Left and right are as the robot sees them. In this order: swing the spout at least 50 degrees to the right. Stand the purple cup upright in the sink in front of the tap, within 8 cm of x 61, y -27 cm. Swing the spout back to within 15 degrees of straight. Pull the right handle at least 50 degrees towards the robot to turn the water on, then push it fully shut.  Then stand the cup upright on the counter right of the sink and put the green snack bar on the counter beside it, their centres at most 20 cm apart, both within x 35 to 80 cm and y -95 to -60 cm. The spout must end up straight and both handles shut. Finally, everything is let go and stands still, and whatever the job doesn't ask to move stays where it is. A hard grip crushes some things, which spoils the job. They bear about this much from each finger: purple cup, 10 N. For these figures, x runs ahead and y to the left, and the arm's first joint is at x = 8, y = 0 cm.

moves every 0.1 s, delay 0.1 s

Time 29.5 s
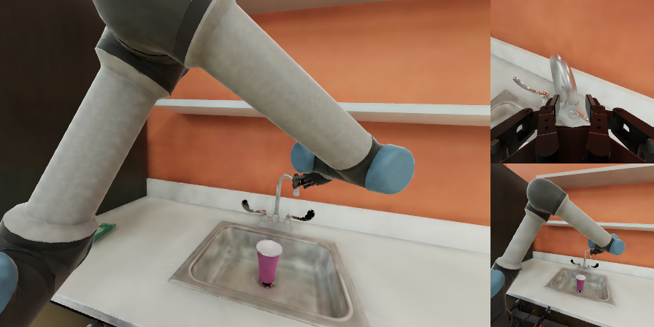C510 R554548418481557580597499524036

R498511509
R498512509
R497512510
R497514512
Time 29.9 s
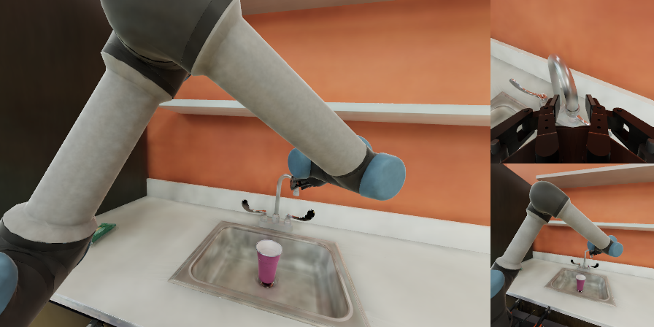C510 R553551422481557580597499524036

R496511507
R495509502
R491506497
R487504494
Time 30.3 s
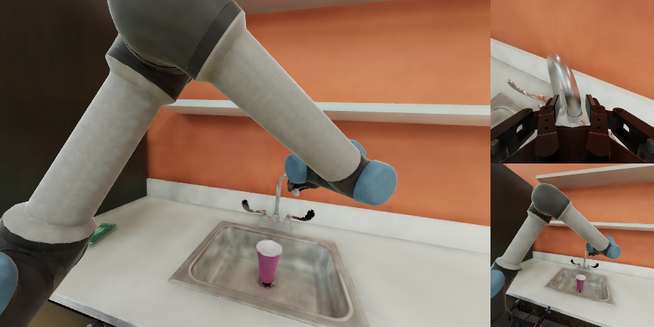C510 R551553424480557580597500524036

R484502493
R484502492
R485502492
R485502492
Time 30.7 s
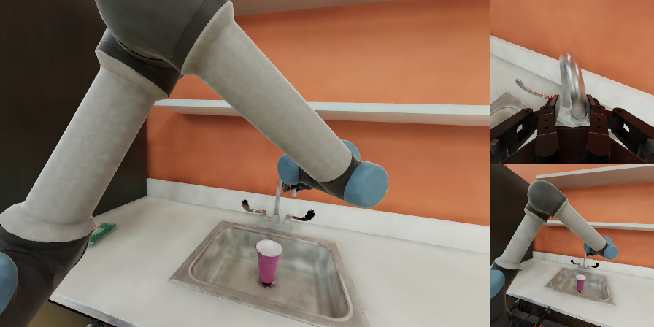C510 R545554422480557580597500524036

R488501493
R488501494
R487501494
R485501494
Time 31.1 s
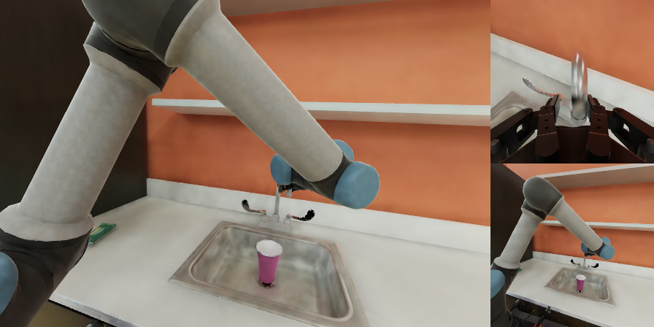C510 R541554420480557580597500524036

R486501495
R486501498
R484502500
R483502501
